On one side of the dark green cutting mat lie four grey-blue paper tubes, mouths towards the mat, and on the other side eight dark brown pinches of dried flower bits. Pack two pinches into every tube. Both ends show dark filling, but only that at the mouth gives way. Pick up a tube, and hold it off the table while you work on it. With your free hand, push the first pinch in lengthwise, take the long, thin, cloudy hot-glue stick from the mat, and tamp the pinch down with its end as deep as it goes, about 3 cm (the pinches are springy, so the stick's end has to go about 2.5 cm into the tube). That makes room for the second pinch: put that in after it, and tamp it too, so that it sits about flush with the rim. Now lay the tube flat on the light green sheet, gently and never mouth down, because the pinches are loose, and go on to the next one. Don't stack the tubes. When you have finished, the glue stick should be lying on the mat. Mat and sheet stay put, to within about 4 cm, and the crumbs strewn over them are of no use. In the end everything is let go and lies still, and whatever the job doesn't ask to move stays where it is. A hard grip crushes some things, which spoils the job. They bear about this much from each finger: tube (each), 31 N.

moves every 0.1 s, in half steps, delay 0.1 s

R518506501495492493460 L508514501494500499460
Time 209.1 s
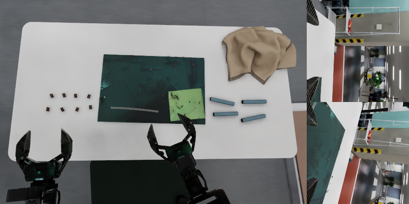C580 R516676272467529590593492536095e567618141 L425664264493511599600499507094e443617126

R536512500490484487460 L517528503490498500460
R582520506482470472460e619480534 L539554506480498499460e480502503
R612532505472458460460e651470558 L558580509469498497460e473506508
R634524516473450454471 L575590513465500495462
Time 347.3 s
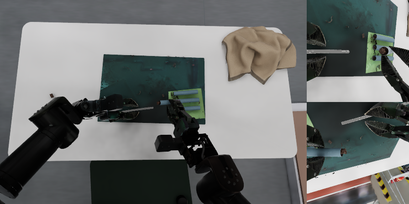C580 R526694284472560575523428566018e587621170 L496712279570571509513500401014e423612212

L500500500500500500486
L496502501500500502494
L496502501500500502494
L498502500500500500494
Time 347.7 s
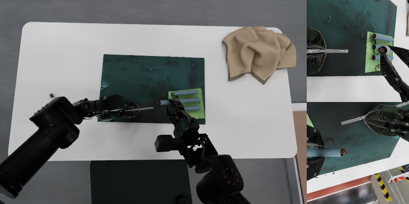C580 R526694284472560575523428566018e587621170 L496712278570571509513500401006e423612212

L498496500
L498490498
L496470499500500502494
L496452501
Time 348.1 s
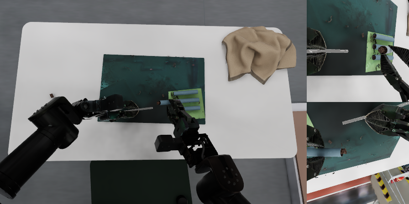C580 R526694284472560575523428566018e587621170 L495711278569572509513499401006e420611212

L498424502500500512494
L497408505498500525494
L513388508499504531494
L517390507498502537494
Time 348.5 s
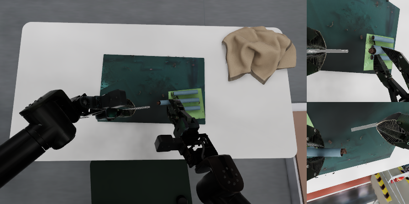C580 R526694284472560575523428566018e587621170 L492696278554584507515498401006e411603214

L523402507499502533494
L529416506500504526494
L523450503500502516494
L523474505501502506494
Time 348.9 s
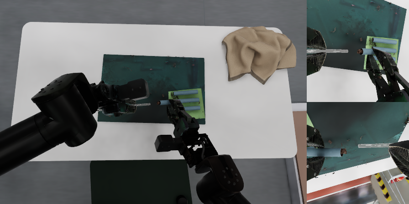C580 R526694284472560575523428566018e587621170 L494681279537593505515500401006e414596223

L510494500
L508496499
L504498499
L504498497
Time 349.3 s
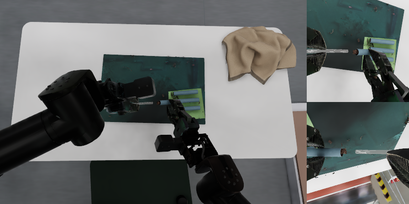C580 R526694284472560575523428566018e587621170 L496680279535594505515500401006e416595225

L504496497
L506496499
L504498499
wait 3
L510504500
L518508499
L524512500
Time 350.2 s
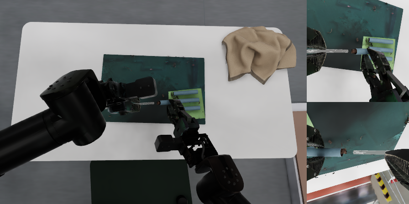C580 R526694284472560575523428566018e587621170 L498680279536593505515500401006e418595226

L527514502
L529516504
L529518504
L529516504
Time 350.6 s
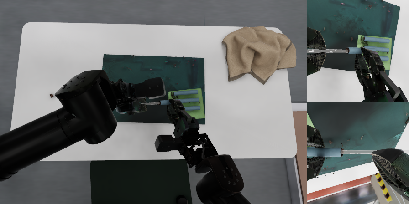C580 R526694284472560575523428566018e587621170 L504683279536593505515500401006e423597227

L527516504
L521512503
L514510502
L506506501
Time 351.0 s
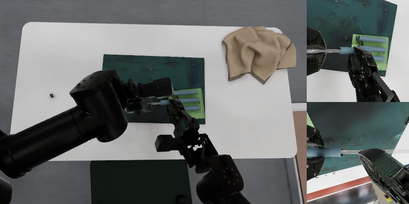C580 R526694284473560575523428566018e587621170 L508684280535593505515500401006e428597227

L502504500
R496498499
R496498499
R496498499
R496498501
R496498501
R496498501
R496498501 L488496498
R496498501 L475490498
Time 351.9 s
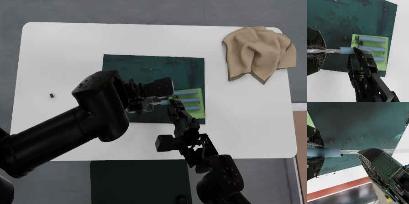C580 R526694284472560575523428566018e587621170 L508685280535593505515500401006e427597227

L467486495
R508506501 L463484496
R510506500 L461484498
R508506499 L463484498
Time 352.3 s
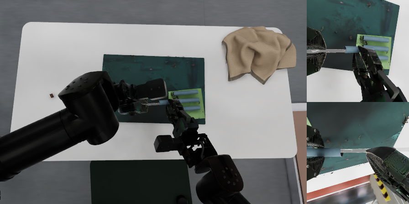C580 R525694284472559575523428565018e587621170 L502682278535593505514500401006e421597226

R506504499 L472494500502500498494
R504502499 L480504501501500494494
L482540501503500479494
L480570501505498467494
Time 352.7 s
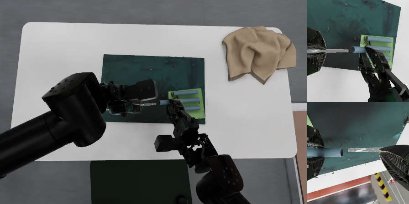C580 R526694284472559575523428565018e587621170 L500682279544590507512501401006e415598221

L463602496502496463494
L471608494502496459494
L471598494499496470494
L475584494499496480494
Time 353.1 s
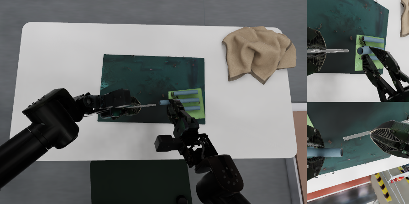C580 R526694284472560575523428565018e587621170 L495702278567574509513500401006e413607212

L492554499500498490494
L488546500
L496526503
L498520500
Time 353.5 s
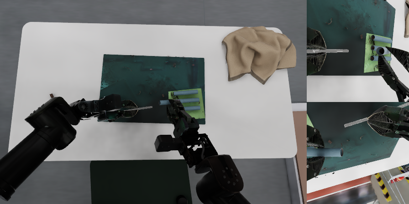C580 R526694284472560575523428565018e587621170 L495710279570571510514500401006e419611211

L496512499
L498504498
hold
hold
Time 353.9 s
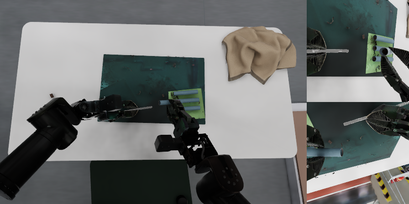C580 R526694284472560575523428565018e587621170 L495711278570571510514500401006e421612211

L496502499
L496502499
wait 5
L500500500500500500516
L500500500500500500516
L500500500500500500513
L500500500500500500506
L500492500
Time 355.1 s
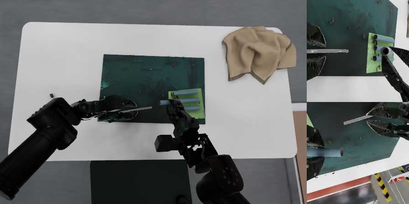C580 R526694284472560575523428565018e587621170 L495712278570571510514500401020e420612211

L500486500
L486472504502490500500
L473460508502480498500
L436464508505458495500
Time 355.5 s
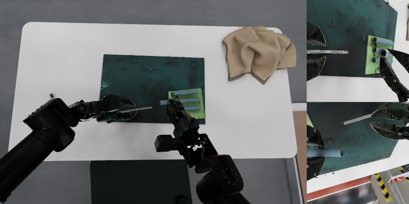C580 R526694284472560575523428565018e587621170 L492708279569571514519500402021e414611207

L410472510507438495500
L387486499505428495500
L387484501507426493500
L381488500505424493500
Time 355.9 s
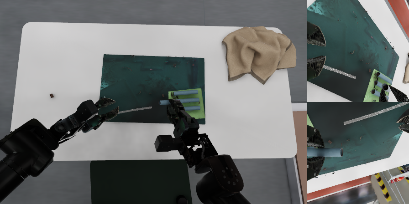C580 R526694284472560575523428565018e587621170 L469702283553567552567505426021e397610189

L377490501505420495500
L379494502507420495500e501520417
L383500502507424493500e521528426
L383512502505424493500
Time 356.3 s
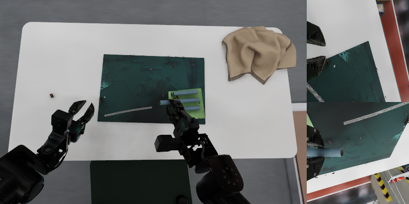C580 R526694284472560575523428565018e587621170 L442701285516562577597506476021e396612174

L381520504505422493500
L383526504507424493500
L385526504507426495500
L417520503503446495500
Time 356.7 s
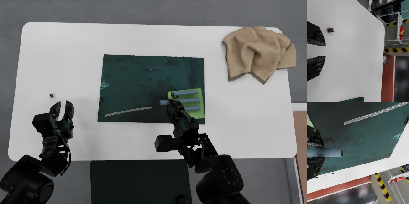C580 R526694284472560575523428565018e587621170 L420704286479558578597502524021e404619168

L450512504503466495500
L475502506504484497500
L492502503
hold
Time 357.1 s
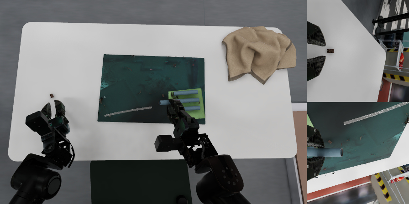C580 R526694284472560575523428565018e587621170 L410707286464557574590500544021e411622170

hold
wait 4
L496506511
L489512522
L484520531
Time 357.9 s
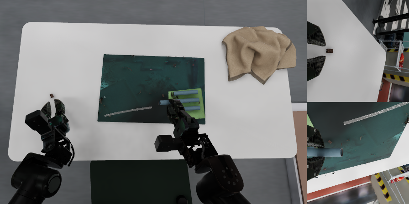C580 R526694284472560575523428565018e587621170 L410708288464558574590499544021e412623171

L483524533
L489520522
L494516511
L499510504
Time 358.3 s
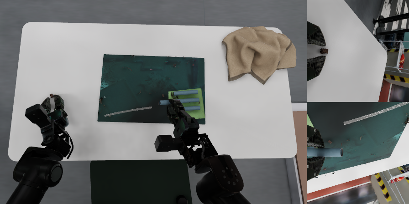C580 R526694284472560575523428565018e587621170 L407712293464557573589499545021e415623177

hold
hold
hold
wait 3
L502500498498500500484
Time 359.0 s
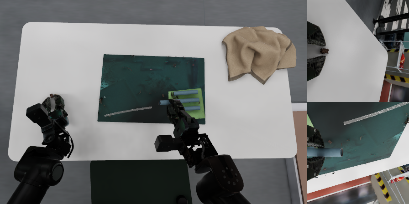C580 R526694284472560575523428565018e587621170 L407713293464557573590499545021e416624178

L502500498498500500484
L500498498500500500489
L497500496
L498496498
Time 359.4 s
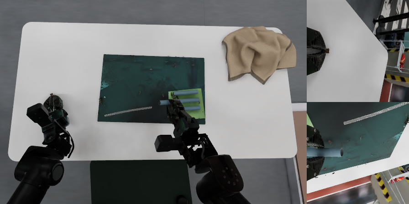C580 R526694284472560575523428565018e587621170 L407713293464558573590500544005e415624177

L498490498
L504478497498504502500
L510468497498508502506
L546464495494524503500
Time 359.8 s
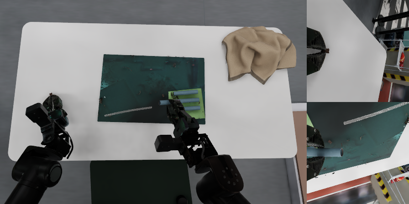C580 R526694284472560575523428565018e587621170 L408708294465557574591501542005e411622176

L577464490489540506500
L605464488487556506500
L621466485487564506500
L625466485485566508500
